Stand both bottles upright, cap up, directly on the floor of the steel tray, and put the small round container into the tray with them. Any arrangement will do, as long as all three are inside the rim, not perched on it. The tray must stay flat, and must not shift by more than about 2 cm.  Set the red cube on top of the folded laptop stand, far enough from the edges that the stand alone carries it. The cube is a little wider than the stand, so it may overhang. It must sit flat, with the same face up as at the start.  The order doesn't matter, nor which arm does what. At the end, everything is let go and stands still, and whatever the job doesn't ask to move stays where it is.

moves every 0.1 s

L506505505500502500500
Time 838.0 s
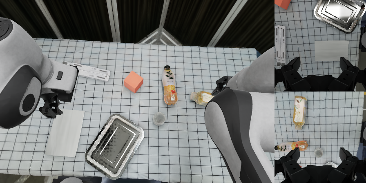C569 R566637289502600503494503400085e556555168 L441640296498600500490499401085e431555179

L512510510500503500500
L527523522500507500500
L541536532499510499500
L554548541498513499500
L561555546497515499500
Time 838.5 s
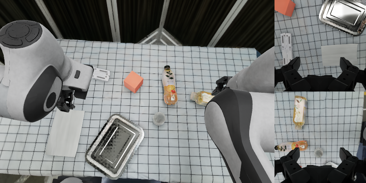C569 R566637289502600503494503400085e556555168 L451647304497600503481503402085e432551189

L563558550496515499500
L564558553496515498500
L564558555496515498500
L565558556496516498500
L565558557496516498500
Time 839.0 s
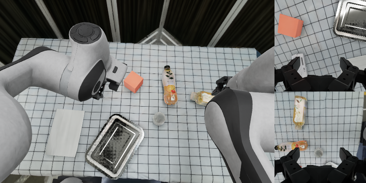C569 R566637289502600503494503400085e556555168 L473666320499600503463502407085e438548219

L564558557496516499500
L562558557497516500500
L561558556498516500500
L551550548498514500500
L542542540498511500500
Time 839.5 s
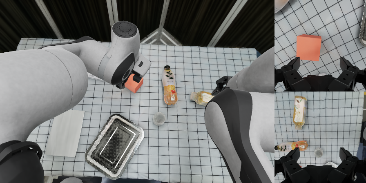C569 R566637289502600503494503400085e556555168 L494683336500600500448500415085e447555247

L526528528499507500500
L514517519500505500500
L506508512500503500500
L503504507
L502503505
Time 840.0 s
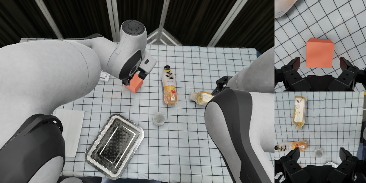C569 R566637289502600503494503400085e556555168 L499688341500600500445500417085e450560255

L501504504
L501505502
L501505502
L500503501
hold
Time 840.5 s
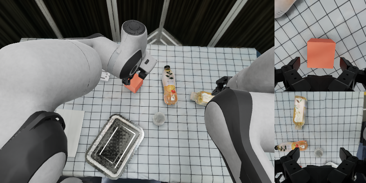C569 R566637289502600503494503400085e556555168 L499689342500600500443500418085e451561256

hold
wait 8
L500511497500502500500
L500522496
L500535496
L501546498
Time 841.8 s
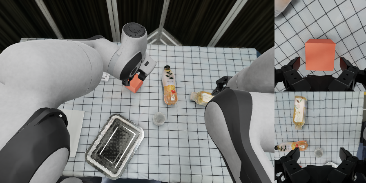C569 R566637289502600503494503400085e556555168 L499693341499600499442499419085e451562258

L502545499
L502539501
L502525502
L502513503
L502505504
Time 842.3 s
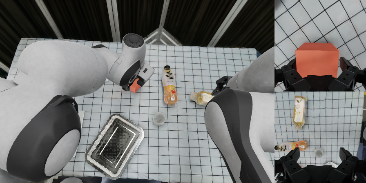C569 R566637289502600503494503400085e556555168 L499704340500600498441498419085e453566264

L503502505
L502502505
L502502504
L502502503502500500460
L502502501501500500460
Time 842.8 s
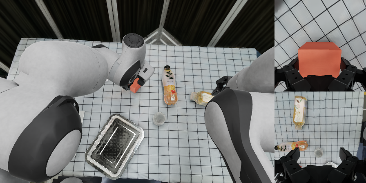C569 R566637289502600503494503400085e556555168 L499704341500600500441500419077e453566264

L501502500500499500460
L500502500500499500460
L500502500500499500460
L500502499500500500460
L500502499500500500460
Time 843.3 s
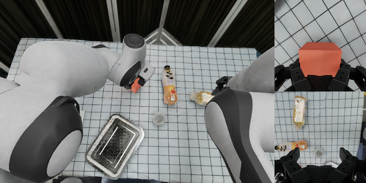C569 R566637289502600503494503400085e556555168 L499704341500600500442500419065e453566263

L500502499
L500502499
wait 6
L499492499
L498483499
L489461502499497500490
L480440504499495500490
L455434510499490500490
L434435515499487500490
L417450517499485499490
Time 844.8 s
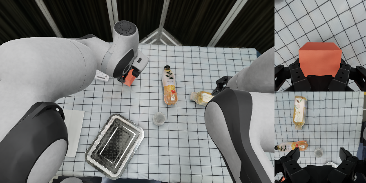C569 R566637289502600503494503400085e556555168 L488691347499600502450501414065e449562259

L409466514498486499490
L409479512498487498490
L412486511497487498490
L417487511498487498490
L419487513498488497490
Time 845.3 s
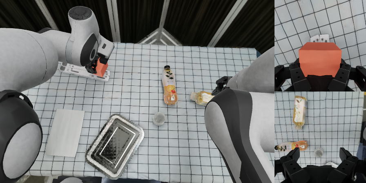C569 R566637289502600503494503400085e556555168 L453687355497600501468500405065e440560257

L433488512498489497490
L446489513498491497490
L469500510498495497490
L488510507498498496490
L500519505498500496490
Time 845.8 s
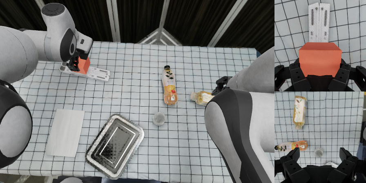C569 R566637289502600503494503400085e556555168 L434690358497600500478500402065e435561260

L505524505499501496490
L505521506500501496490
L504515506500501497490
L504508507500501497490
L504502507501501497490
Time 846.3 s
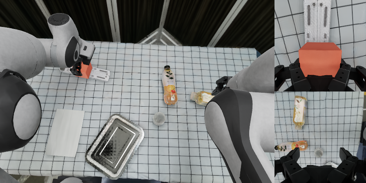C569 R566637289502600503494503400085e556555168 L434700358497600499479498402065e435565265

L504496508501501497490
L504496507501501497490
L504495506500501497490
L504495506500501497490
L504495506500501497490
L504495505500501497490
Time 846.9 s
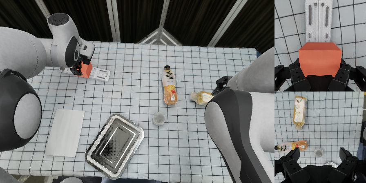C569 R566637289502600503494503400085e556555168 L434700359498600500478499402065e435565266

L504495504500501497490
L503496502
L502496501
L500496499
L499497498
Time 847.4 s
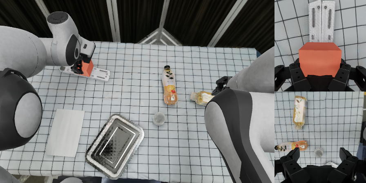C569 R566637289502600503494503400085e556555168 L435699360500600500478500403065e435566266

L498498498
L499498498
L500498498
L501498498
L501498499
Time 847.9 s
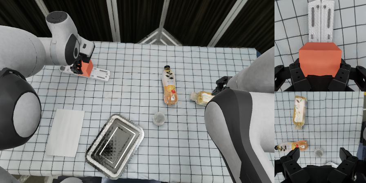C569 R566637289502600503494503400085e556555168 L435699360500600499478500403065e434566266

L500498499
L500498499
L500498499
L500498499
L500498499
L500499499
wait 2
